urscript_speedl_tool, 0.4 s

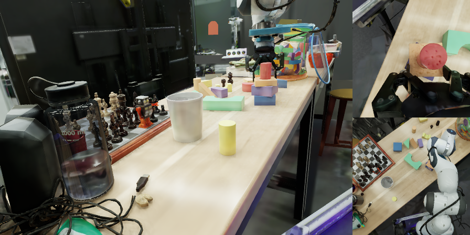R 323 178 869, -12 91 -41, -97 -1 26, 73. Camera 263, -3 32 95, 99 11 0

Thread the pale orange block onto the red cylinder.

speedl(in_tool([0.002, 0.001, 0.003, 0.00, 0.00, 0.00]), a=5)
rq_move(0)
